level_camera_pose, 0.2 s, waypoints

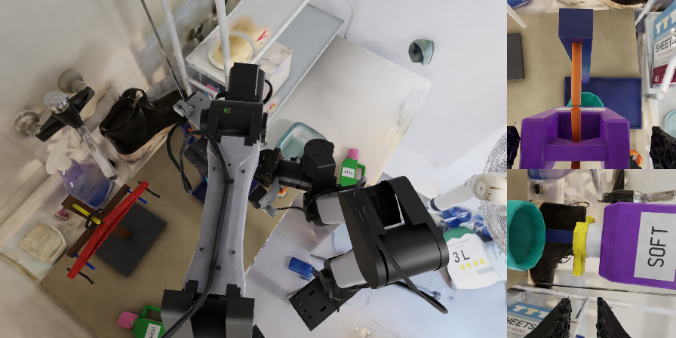R -26 691 308, -93 18 31, -17 -98 6, 19. L -86 596 304, -39 86 32, 63 0 77, 85. Camera 987, 0 92 39, 100 0 0
R494673327407518531483402506019 L478649326461586532563500577085

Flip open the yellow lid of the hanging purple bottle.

L478650325461587532563500577045
